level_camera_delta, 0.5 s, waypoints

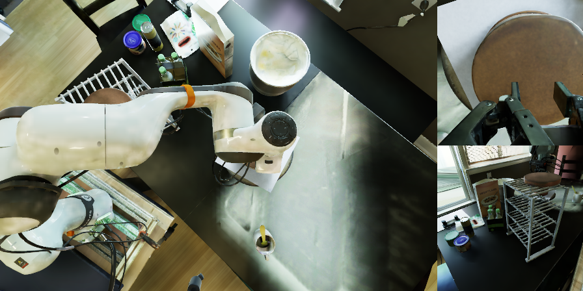R 119 740 74, 5 100 0, 71 -3 70, 44. Camera 968, -4 99 11, 100 4 0

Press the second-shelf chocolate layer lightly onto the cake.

R502518500497502503501
